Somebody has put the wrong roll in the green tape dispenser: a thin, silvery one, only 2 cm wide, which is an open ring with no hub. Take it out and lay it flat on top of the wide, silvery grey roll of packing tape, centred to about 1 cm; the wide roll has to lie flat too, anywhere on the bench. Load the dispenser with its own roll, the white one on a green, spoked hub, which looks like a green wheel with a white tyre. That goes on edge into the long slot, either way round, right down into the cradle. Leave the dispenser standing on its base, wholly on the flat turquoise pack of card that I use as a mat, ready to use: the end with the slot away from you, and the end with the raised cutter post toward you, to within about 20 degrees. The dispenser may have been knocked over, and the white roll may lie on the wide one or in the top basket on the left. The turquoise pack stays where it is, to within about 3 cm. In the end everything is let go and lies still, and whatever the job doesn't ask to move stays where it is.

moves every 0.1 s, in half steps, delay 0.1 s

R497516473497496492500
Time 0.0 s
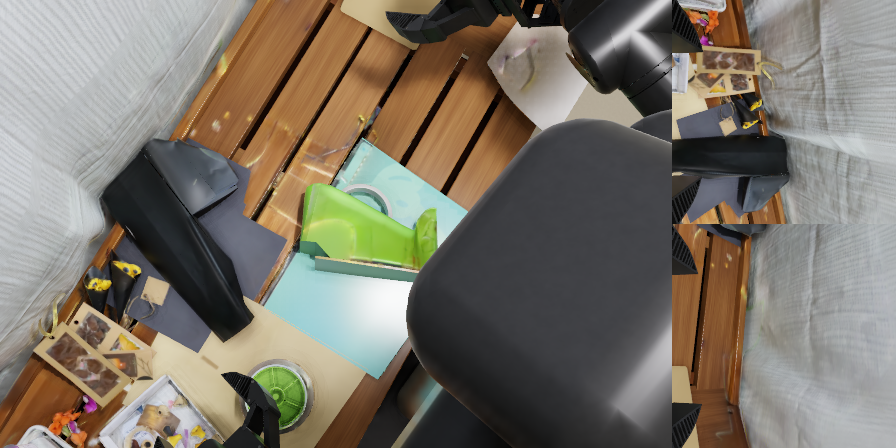C580 R516738368423557528537503593094e613692283 L457739242444559558572499570095e549669152

R494532448493492486500
R493536435492492484500e532484519
R495534436493492483500e537482526
R499532431493490483500
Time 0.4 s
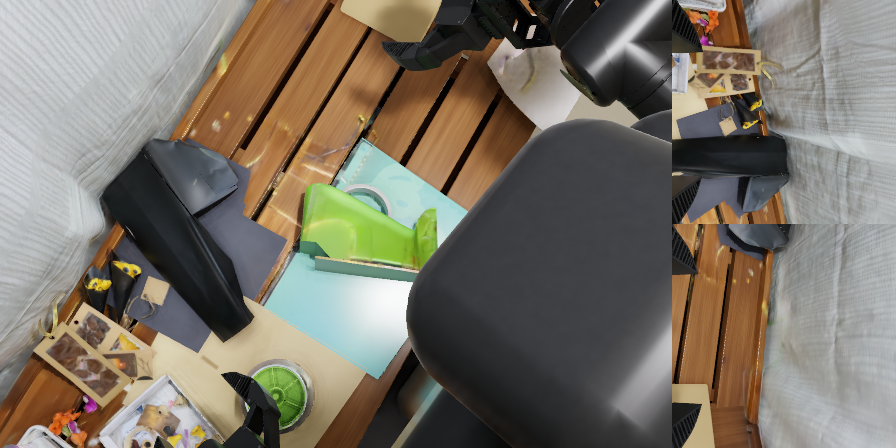C580 R516745357429567521532504595094e616690285 L457739242444559558572499570095e549669152

R499530431493492483500
R499518460496494491500
R498516458497494492500e517490522
R504526445494494487500e517490525
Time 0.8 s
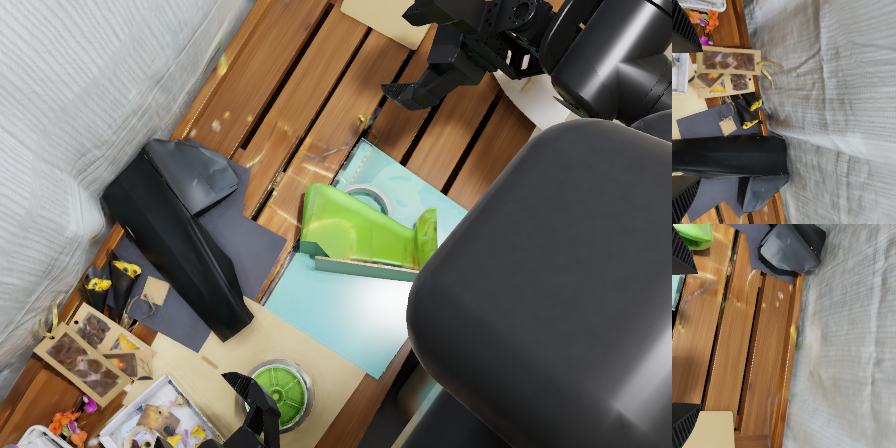C580 R516750347435574516529505596094e619689287 L457739242444559558572499570095e549669152

R504530430492492484500
R499516460496494491500
R498514461496494491500
R503522447496494486500
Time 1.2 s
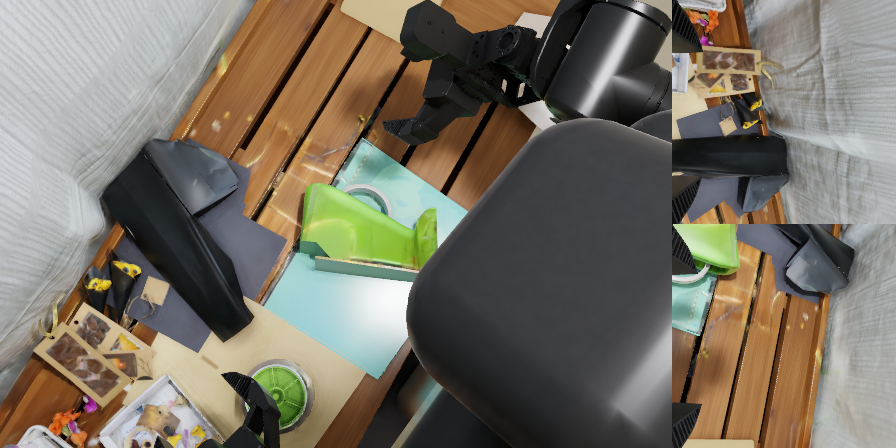C580 R517755336442581510525506597094e620688289 L457739242444559558572499570095e549669152

R499526431494492484500
R502526431494492484500
R500524432493492486500e492506513
R501526434493492486500e487508513
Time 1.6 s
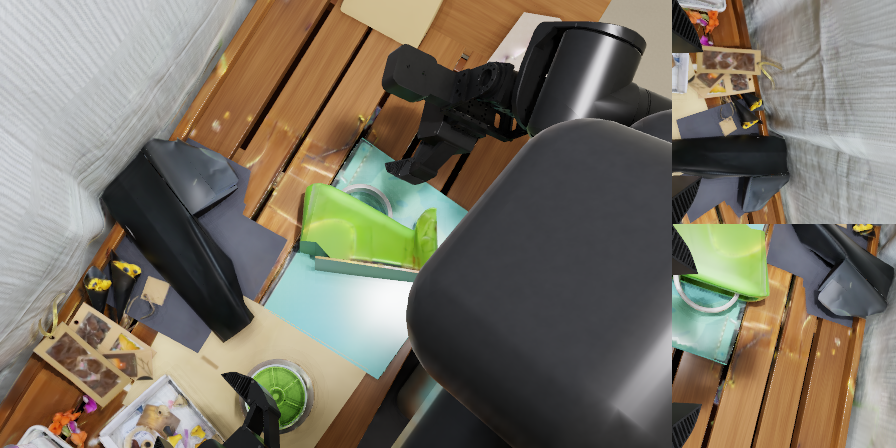C580 R518761322451587503521509597094e618690290 L457739242444559558572499570095e549669152

R503526436496492486500
R505528432494492484500
R504526430492492484500
R501526434494494484500
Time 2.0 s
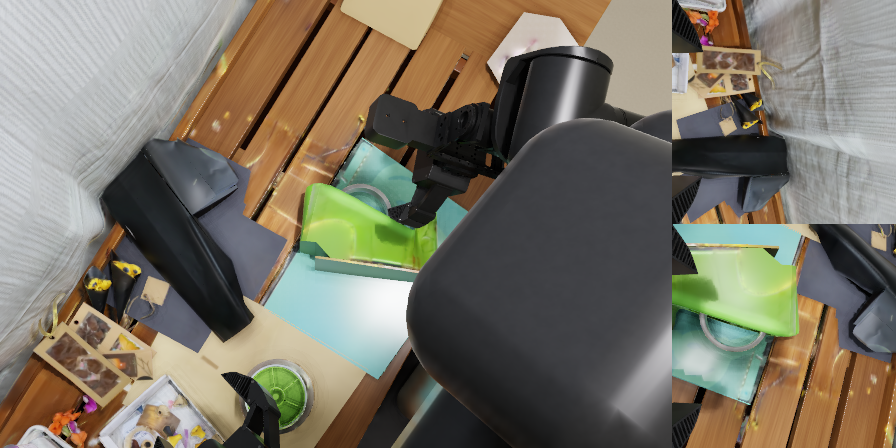C580 R519766308462592496517511598094e614692290 L457739242444559558572499570095e549669152

R501526441496494486500
R503522447495494489500
R503518462497496492500
R498520472497498495500
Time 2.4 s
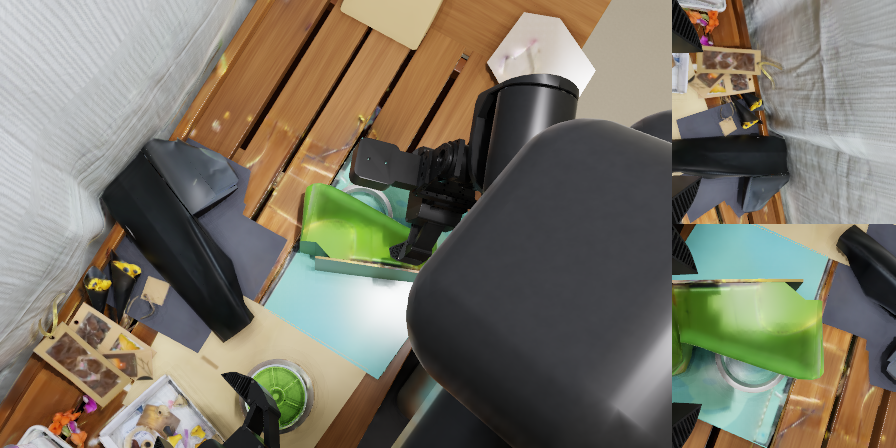C580 R520771297470595492514513598094e609694288 L457739242444559558572499570095e549669152

R496522483
R494520492501498497500
R497516492e492504513
R497512495e494504513
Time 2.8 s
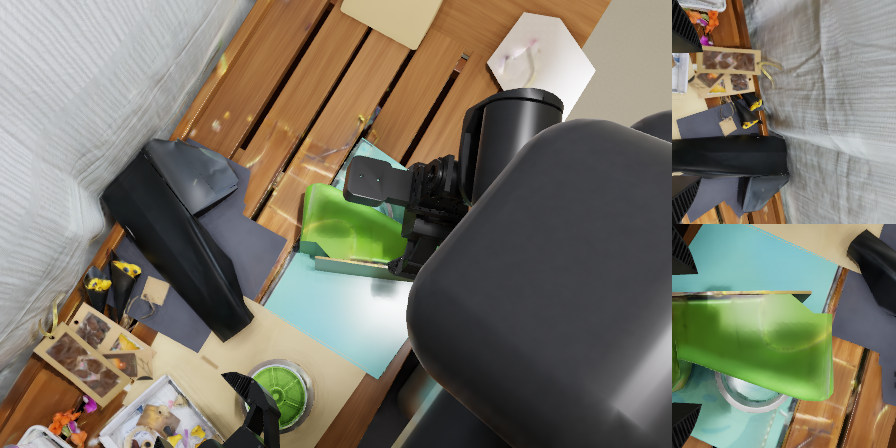C580 R519775294472595491513513598094e607695288 L457739242444559558572499570095e549669152

R499514498
R497514495499500498500
R498512494
R497508495
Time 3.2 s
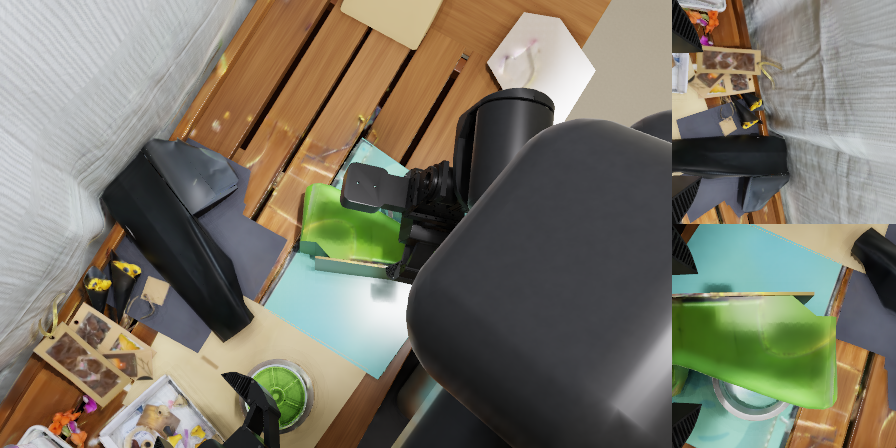C580 R519777293473596491514513598094e606695289 L457739242444559558572499570095e549669152

R498504497
hold
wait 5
R495512503503500498500
R492522506505500497500
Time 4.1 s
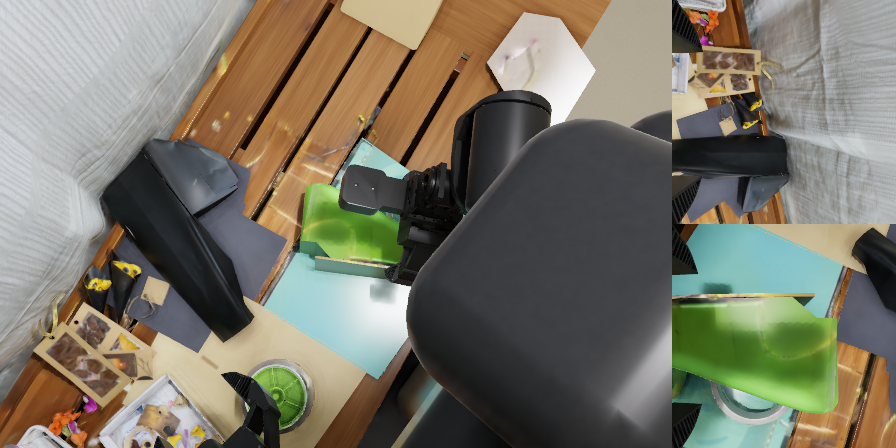C580 R519778293473596491514513598094e606696288 L457739242444559558572499570095e549669152

R491526501
R494528499
R496528498
R494528499
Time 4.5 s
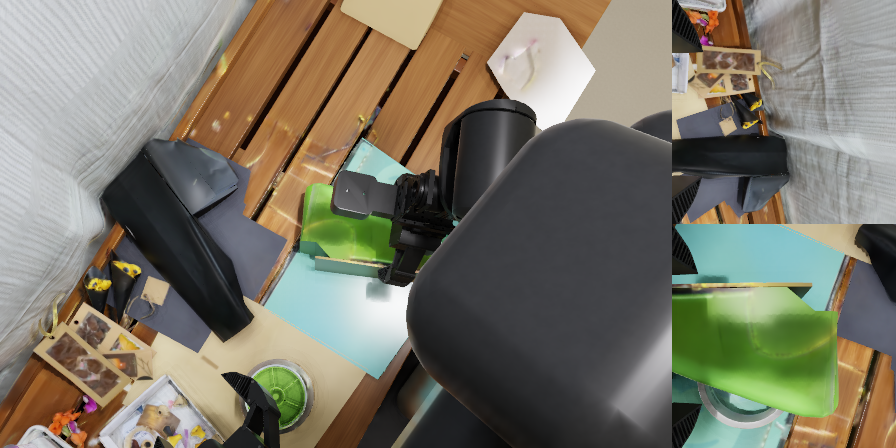C580 R517784293474596493514511598094e603697288 L457739242444559558572499570095e549669152

R497516499
R500506500e501500512
R499500498500500500460e502500511
R502500503503500501460
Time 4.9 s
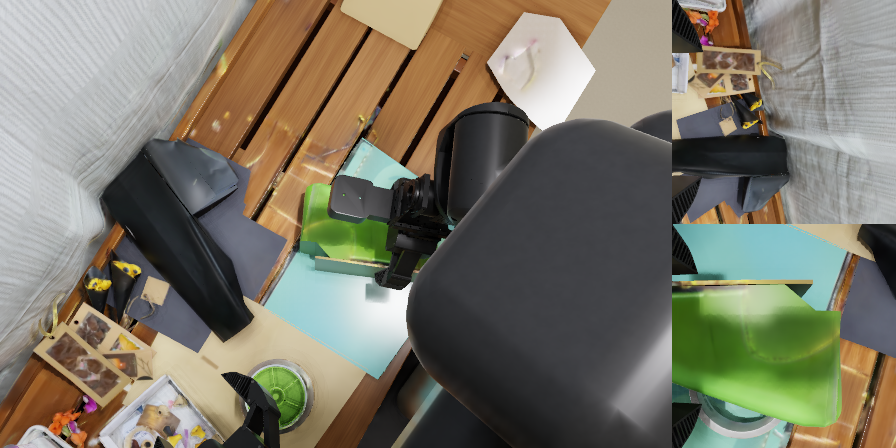C580 R516786293474596493514511598090e602697289 L457739242444559558572499570095e549669152

R502500499500500500460
R503500501500500500460
R503500501500500500460
R503500501500500500460
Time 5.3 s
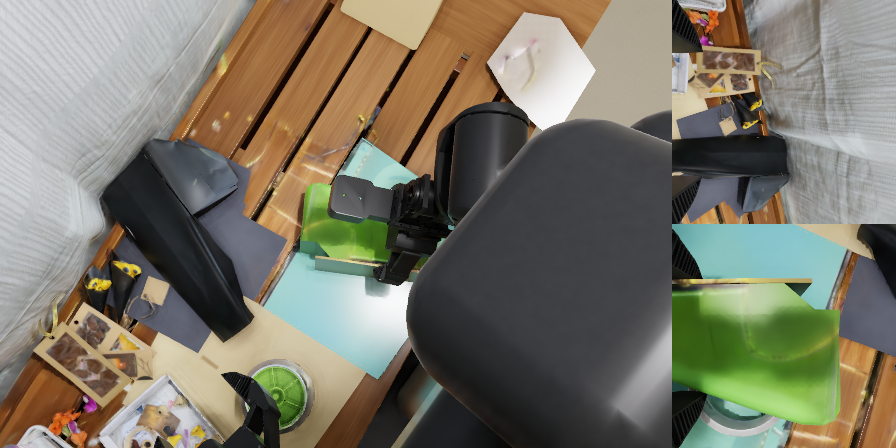C580 R516786293474596493514511598081e602697289 L457739242444559558572499570095e549669152

R500486500
R500470500
R491458501
R484454501
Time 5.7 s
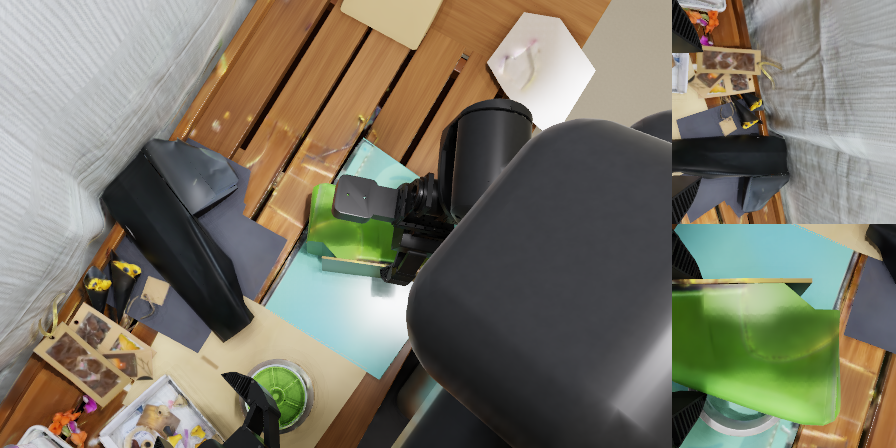C580 R518783293476597493514511598081e603697289 L457739242444559558572499570095e549669152

R487472502
R486486500e498500508
R488492501
R489494505
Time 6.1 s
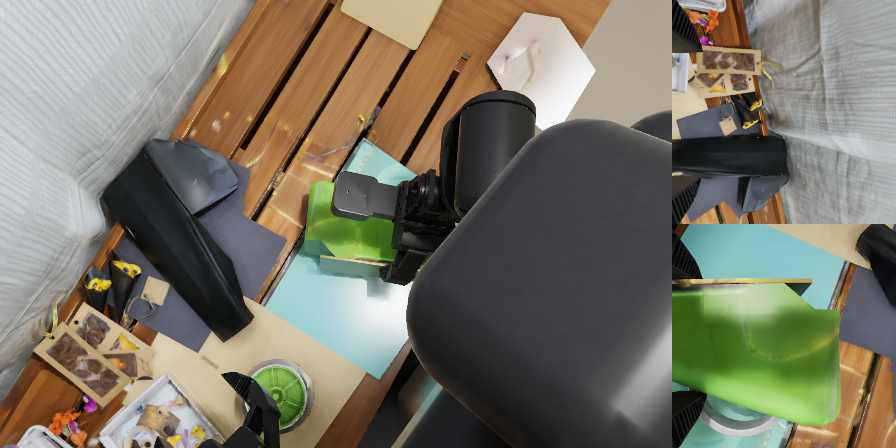C580 R518780293475597492514511598081e603697290 L457739242444559558572499570095e549669152

R489494505
R488494503
R490494499
R492496498
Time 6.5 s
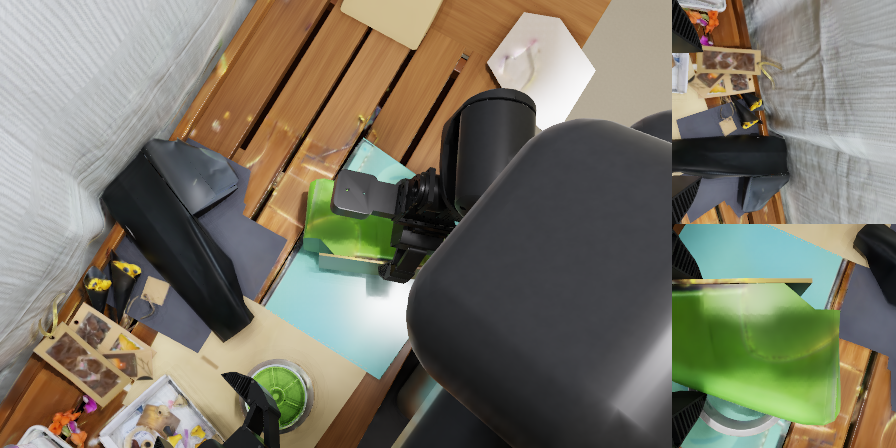C580 R517779293474596493514511598081e603697290 L457739242444559558572499570095e549669152

R494498499
hold
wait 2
R496498522516496502490
R492498542530490502490
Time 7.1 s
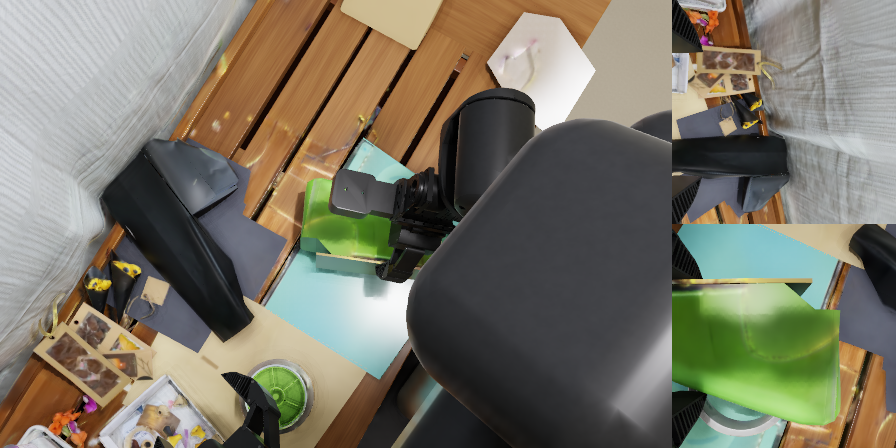C580 R516779295474596497513507599081e603697291 L457739242444559558572499570095e549669152

R491498552534486504490
R493500548534486504490
R497502550536486503490
R497502550534486501490
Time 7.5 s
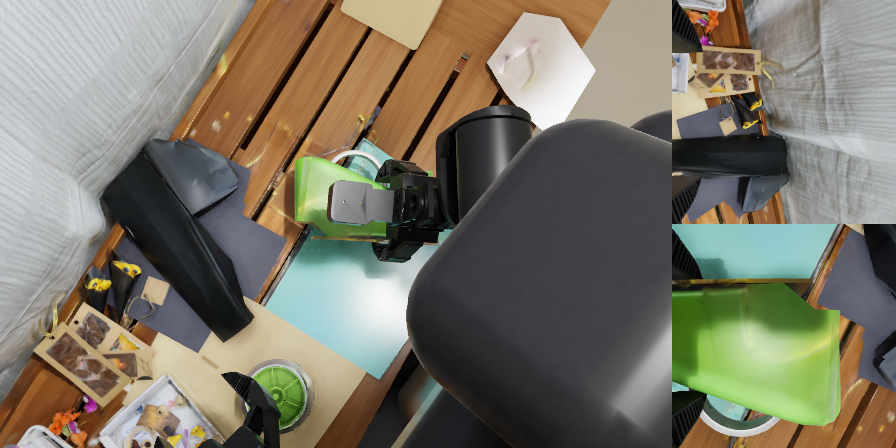C580 R515779306470594519503481598081e604696295 L457739242444559558572499570095e549669152

R497500553534486501490
R496498555536488503490
R500498558537488504490
R502498557536486503490e507492532
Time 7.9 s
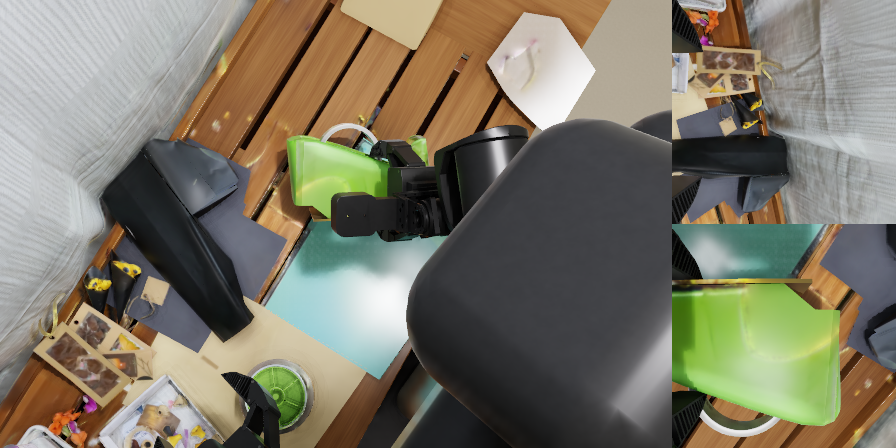C580 R513778316465586538496458591081e605695300 L457739242444559558572499570095e549669152

R504498560537486502490
R502496564538488503490
R503496565537488504490
R507496565538486503490
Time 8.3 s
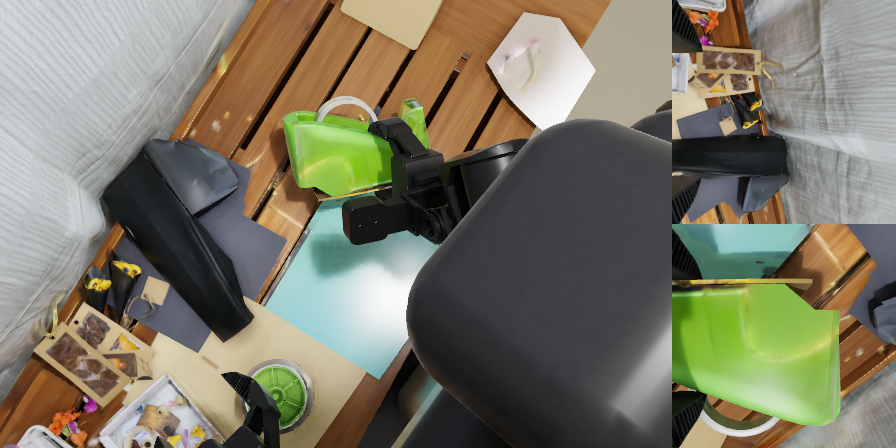C580 R513778327458573554489437577081e606694305 L457739242444559558572499570095e549669152

R510494568540488502490
R510494568538488503490
R512492572538488503490
R515490569536488503490
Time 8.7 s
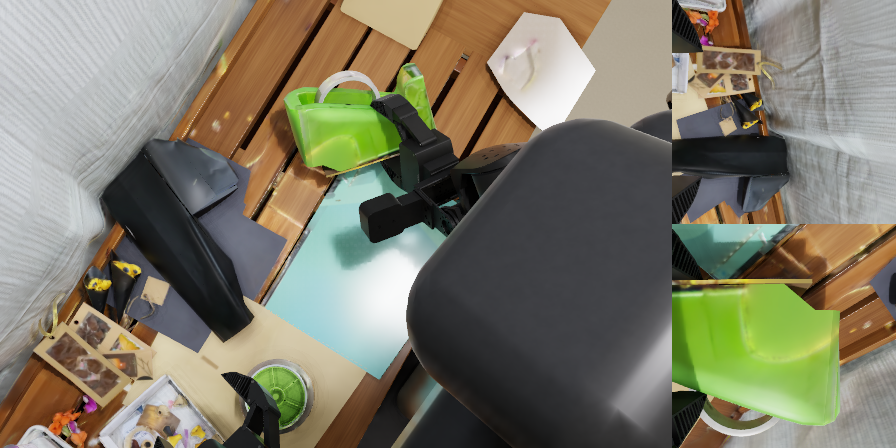C580 R514777338452559565485421560081e607693309 L457739242444559558572499570095e549669152

R511492548526492502490
R510498539520494501490
R507500536519494504490
R508498538518496502490
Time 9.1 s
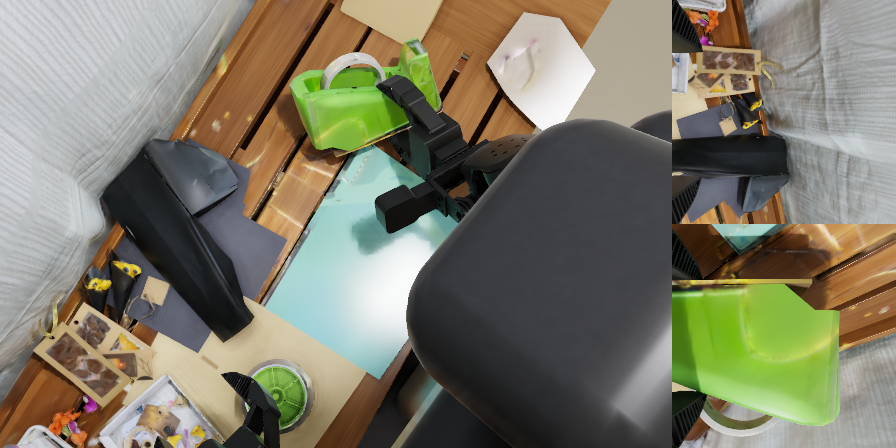C580 R516778346446546570484412545081e607692311 L457739242444559558572499570095e549669152

R506504527512498499490
R502506518510500501490
R500506514508500502490
R502506513507498500490
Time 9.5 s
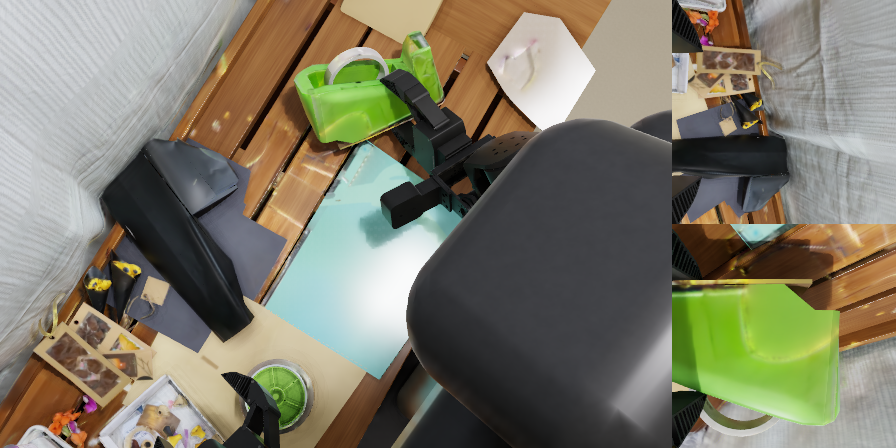C580 R517780348446544572484411542081e606693311 L457739242444559558572499570095e549669152

R501500516507500500490
R501502512506500501490
R498504511506500501490
R502502513507500500490
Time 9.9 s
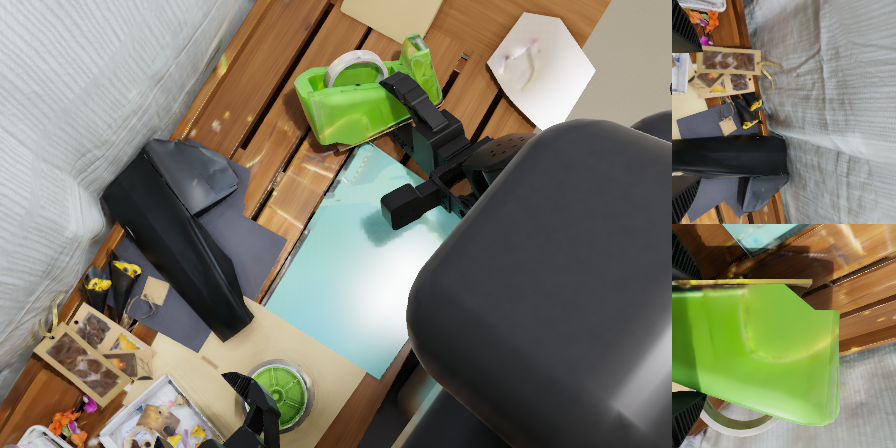C580 R517783349446543572483411542081e605694311 L457739242444559558572499570095e549669152

R501496512
R501494509
R501492509
R501492509
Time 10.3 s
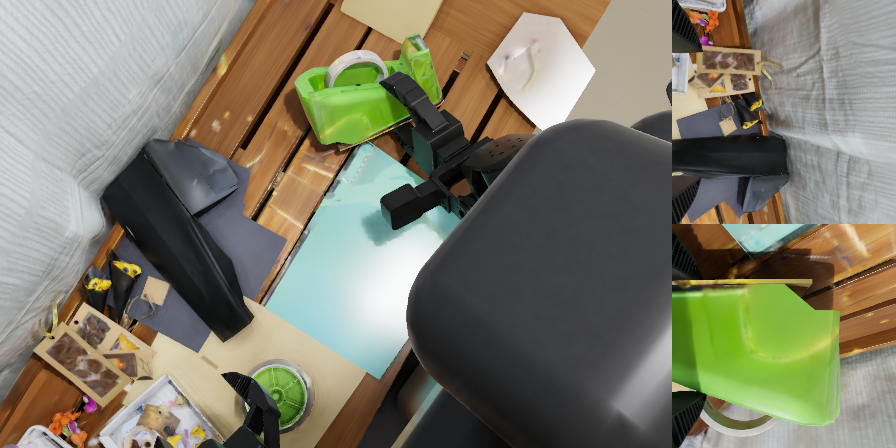C580 R517783349445543572483410541081e604694310 L457739242444559558572499570095e549669152

R501494509
R502496506
R502498506
R501498504
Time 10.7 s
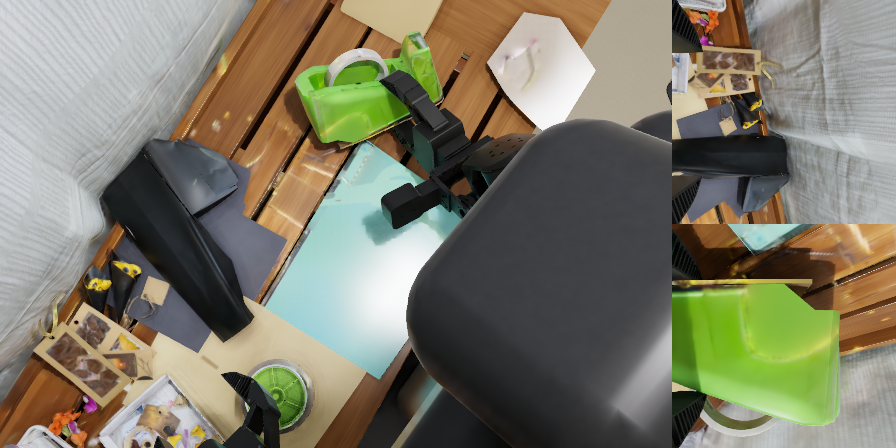C580 R517782350445542573483410539081e604694310 L457739242444559558572499570095e549669152

hold
hold
hold
R498500501500500500514
R500500500500500500513
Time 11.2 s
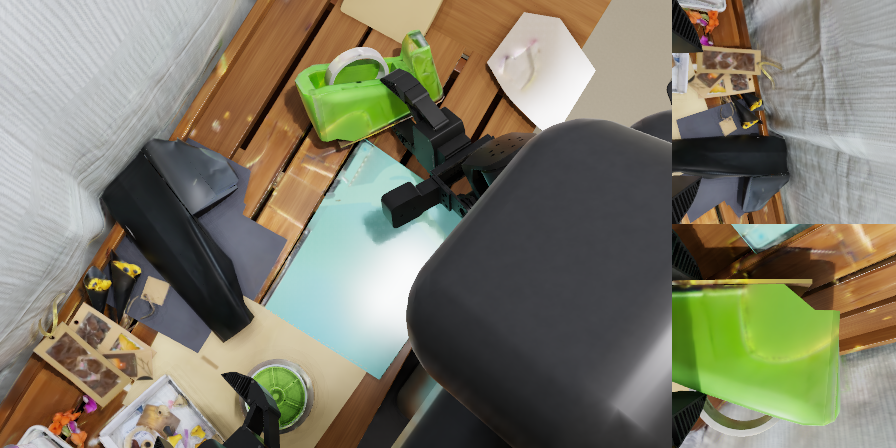C580 R517782350445541573484409539082e604694310 L457739242444559558572499570095e549669152

R500500500500500500512
R507512493496500498506
R507512493
R508510494
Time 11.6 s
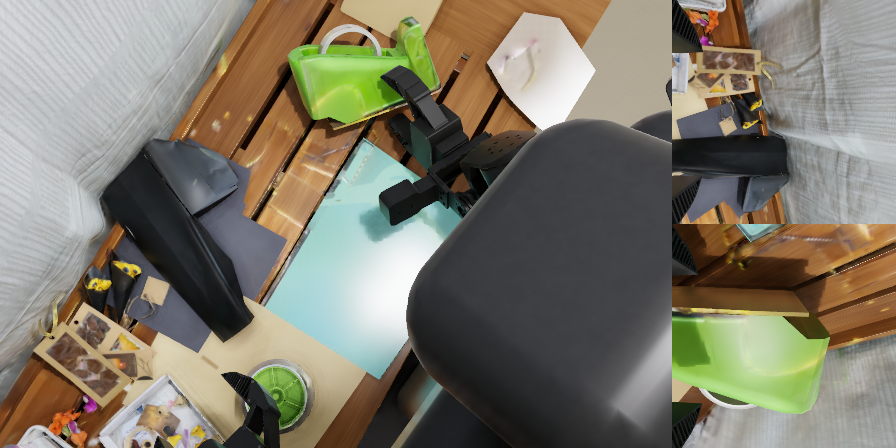C580 R517781351445540573485409538094e604694311 L457739242444559558572499570095e549669152

R505506497
R503504498
R506506487
R511508473
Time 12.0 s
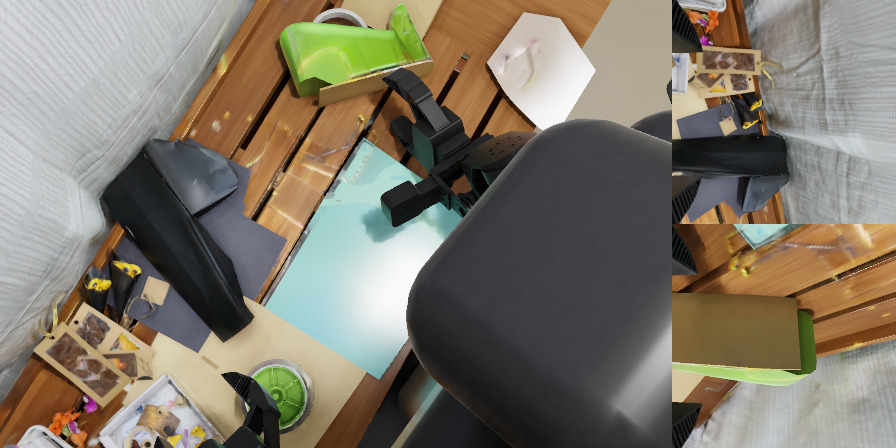C580 R518782350445541573484409539094e605694310 L457739242444559558572499570095e549669152

R514504459
R518498454
R517474450
R518454447
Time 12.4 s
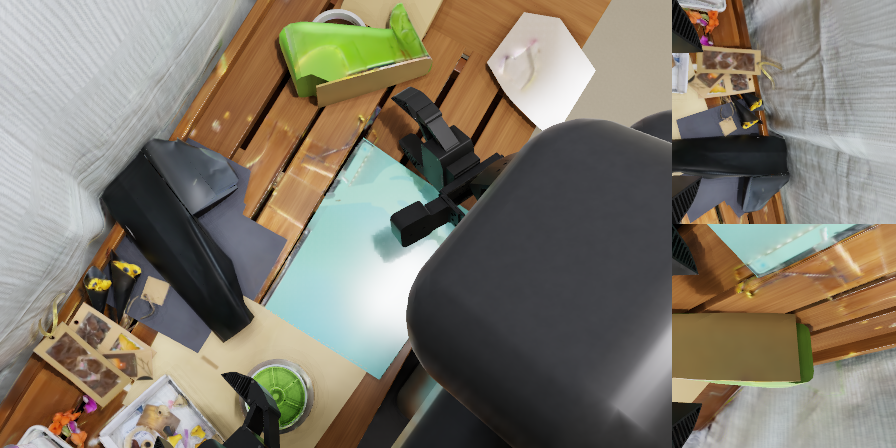C580 R521781341445541573483409539094e608693307 L457739242444559558572499570095e549669152

R515432451
R515420454
R507448474
R499484488
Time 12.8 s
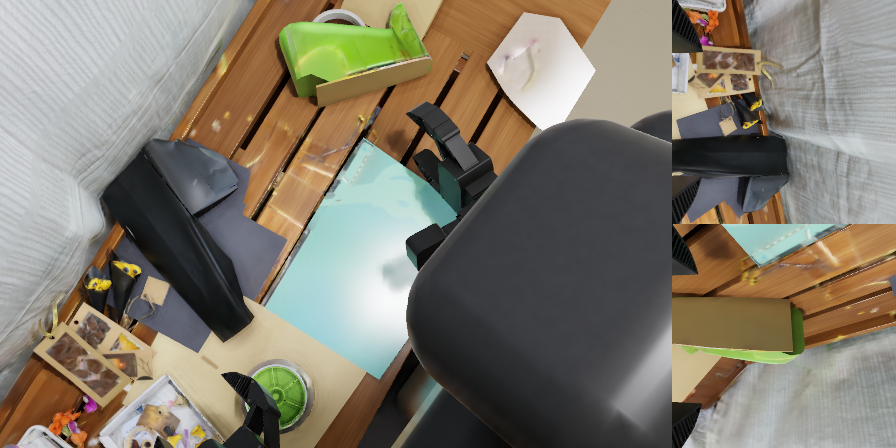C580 R524768333445541573484409539094e614690306 L457739242444559558572499570095e549669152

hold
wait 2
R487514523488502493500
R472528545476502485500
R466512554483502490500
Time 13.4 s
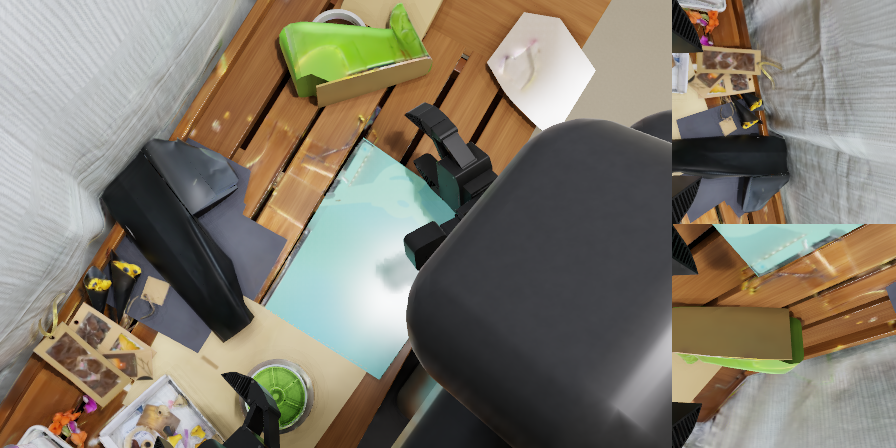C580 R523773336449552568478415548094e613690310 L457739242444559558572499570095e549669152

R466510554481502489500
R469522554471504481500
R464508565471504481500
R465504559472506483500
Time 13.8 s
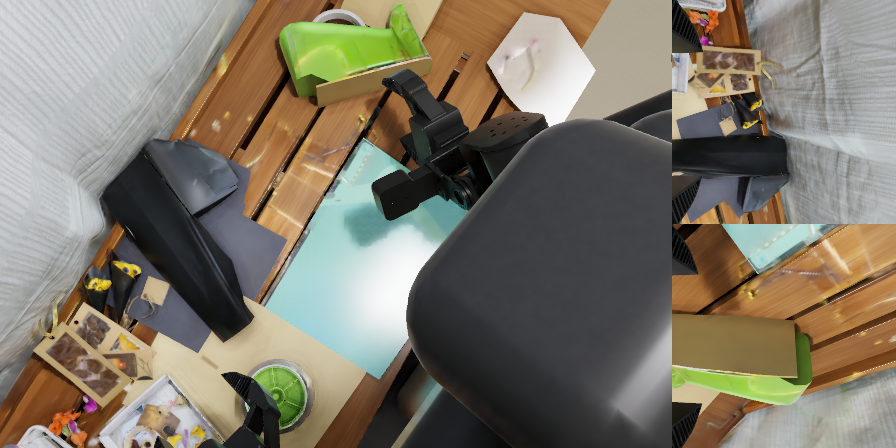C580 R518778346459571556469431565094e606689321 L457739242444559558572499570095e549669152

R470500556472506483500
R474498551470508484500
R481492551472508483500
R484490544470508484500
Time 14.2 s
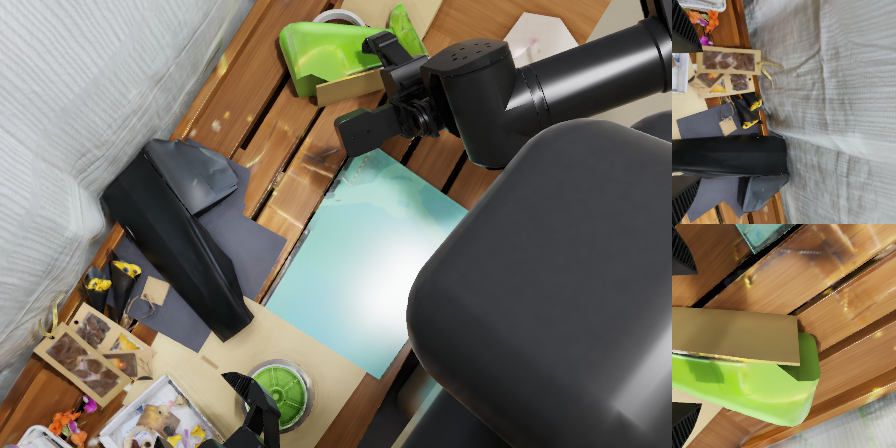C580 R514779354473588538464454581094e598685333 L457739242444559558572499570095e549669152

R487486542470510484500
R491484540470510484500
R494480538471510486500
R496480534471510486500
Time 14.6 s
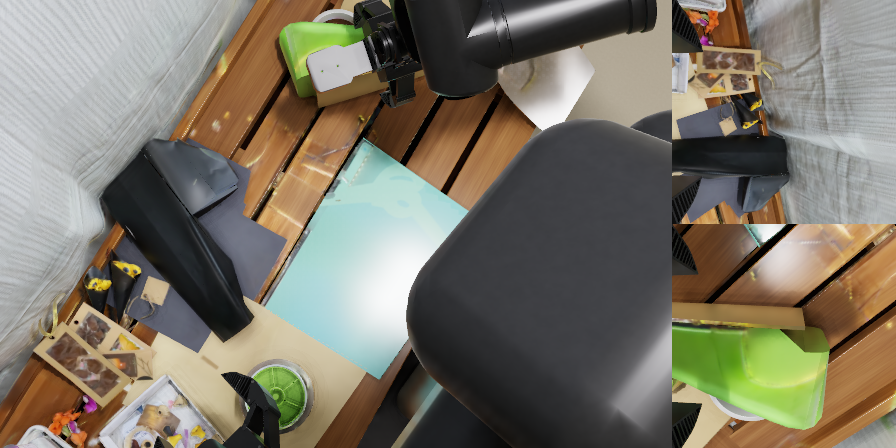C580 R513777360487598516466480592094e589680343 L457739242444559558572499570095e549669152

R499482527471510486500
R502486525472510487500
R501498519483506492500
R500508514495504496500
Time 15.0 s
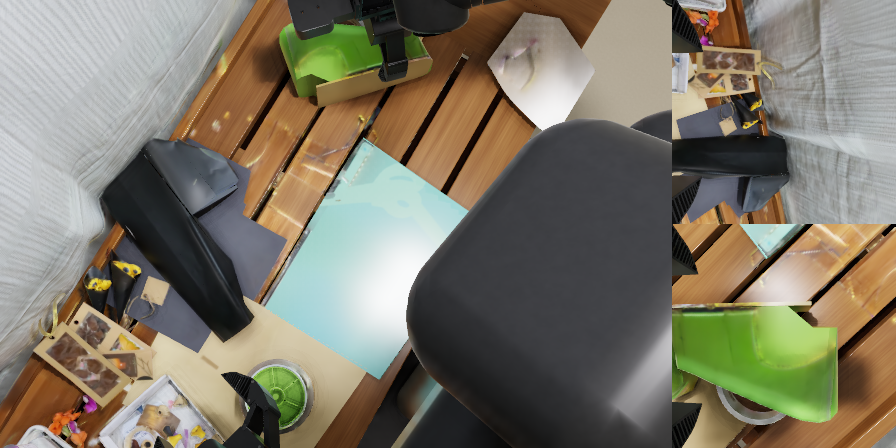C580 R514775364496600498471501596094e583675348 L457739242444559558572499570095e549669152

R501514502495502496500
R497514499493502497500
R498514504
R498510501497502499500
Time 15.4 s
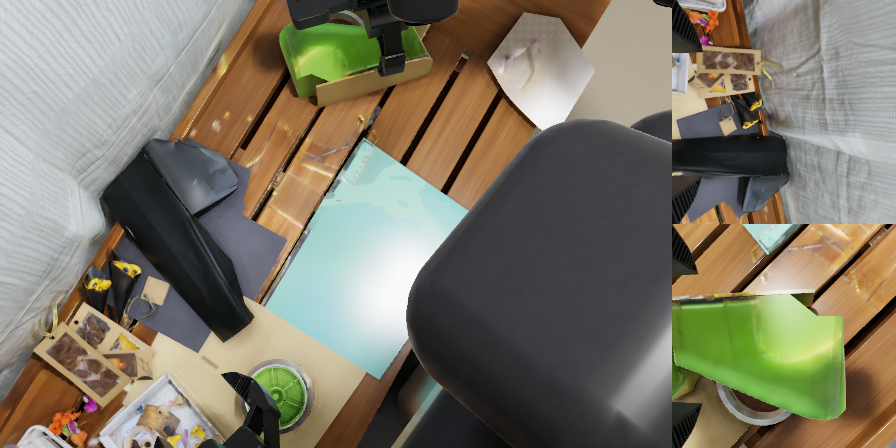C580 R514778364498600495472505596094e581675348 L457739242444559558572499570095e549669152

R500504500
hold
hold
hold
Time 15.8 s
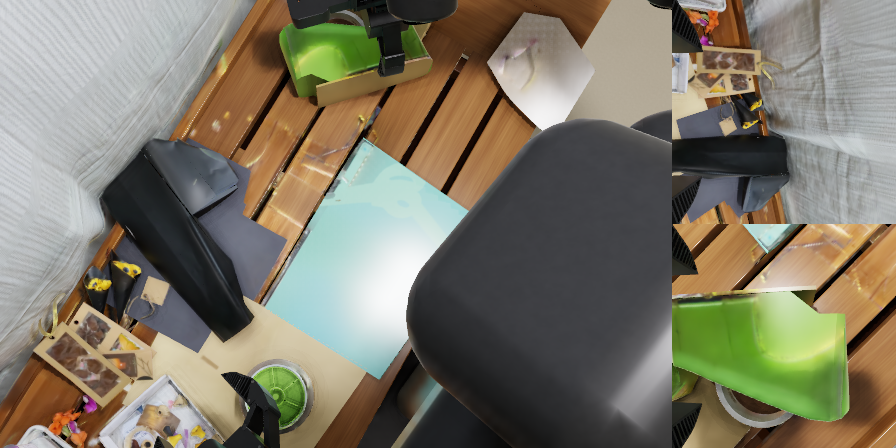C580 R514778364498600494473505596094e580676348 L457739242444559558572499570095e549669152

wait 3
R497512499497498499500
R496526501
R499532503
R501530502
R503530501
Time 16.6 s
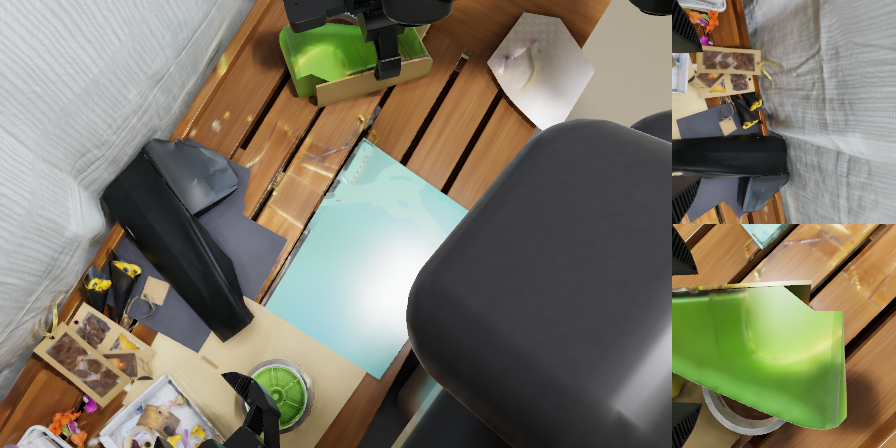C580 R513784364498600492472507596094e577677347 L457739242444559558572499570095e549669152

R503532498
R503520498
R503508501
R502502503
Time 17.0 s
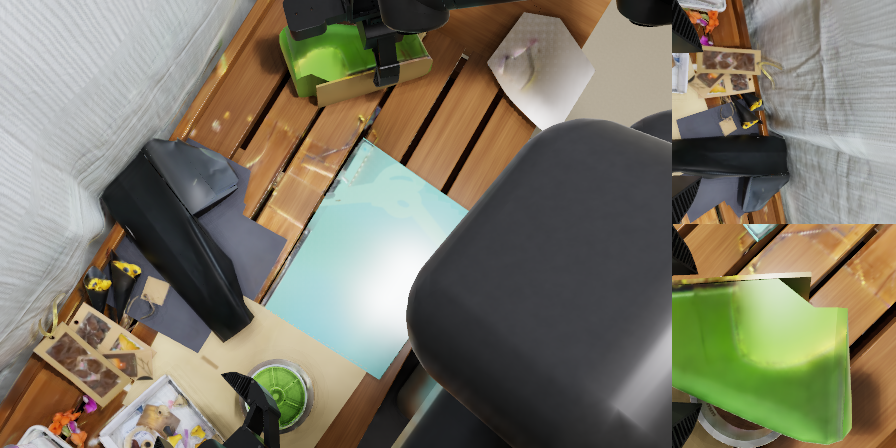C580 R513787364498600492472507596094e576679345 L457739242444559558572499570095e549669152

R501500502500500500460
R501500502500500500460
R501500502500500500460
R501502502500500500460
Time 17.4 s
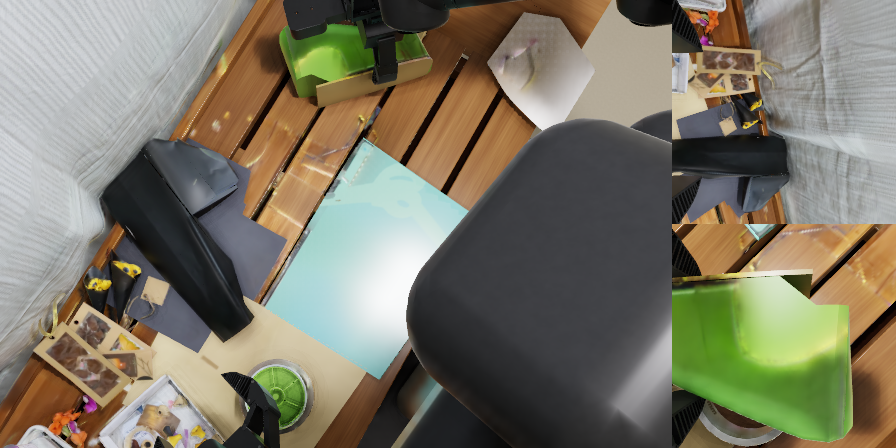C580 R513787364498600492472507596081e576679345 L457739242444559558572499570095e549669152

R501500502500500500460
R500500500500500500460
R500476500
R500452500
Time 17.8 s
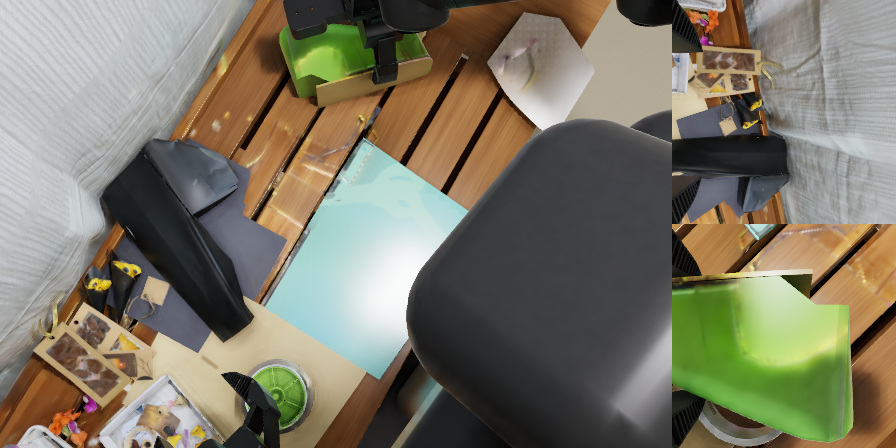C580 R514786363499600492472508596081e577678346 L457739242444559558572499570095e549669152

R496462505
R486482504
R487492502
R488492503
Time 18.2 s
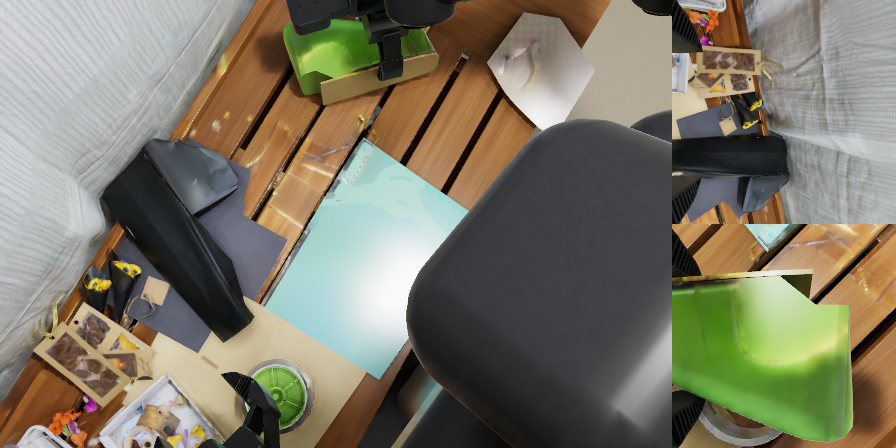C580 R515783364500600492472508596081e578677347 L457739242444559558572499570095e549669152

R488492503
R489494502
R494496502
hold
hold
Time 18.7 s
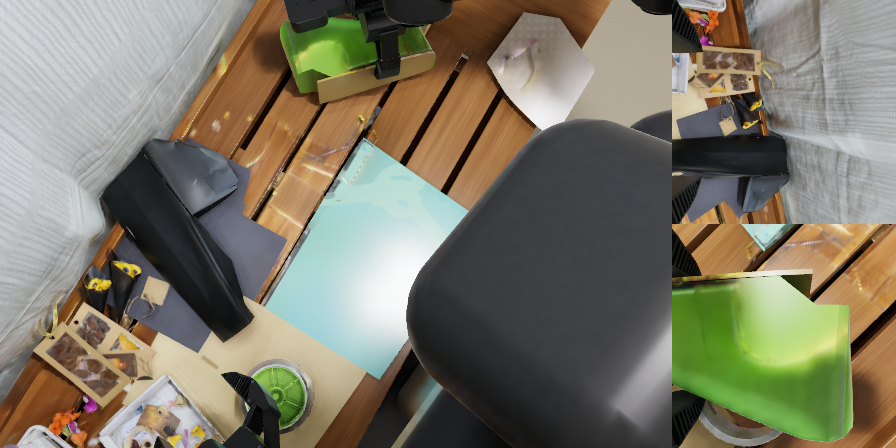C580 R514782364499600492472507596081e580677346 L457739242444559558572499570095e549669152

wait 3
R501496494516498506490
R502494489531496510490
R504496478532494512490
R505498475532494512490
R507496481535494513490
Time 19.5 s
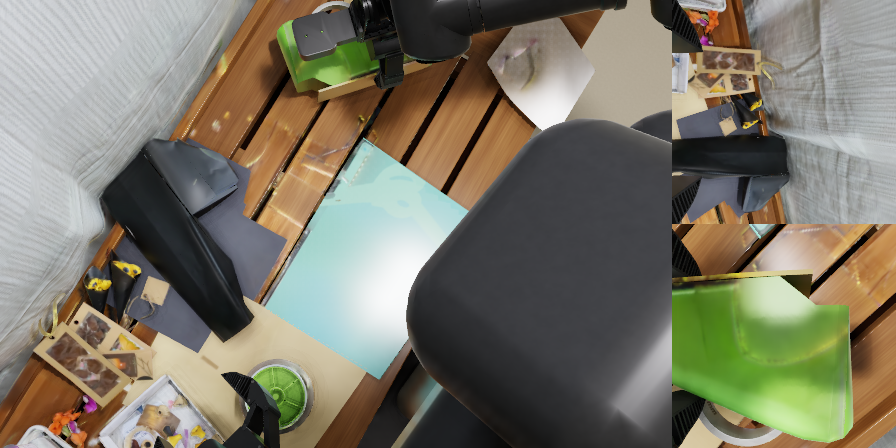C580 R513780363491599513470484594081e585680343 L457739242444559558572499570095e549669152

R505496479533494514490
R505498475533492514490
R507498478533492514490
R508498480533494514490
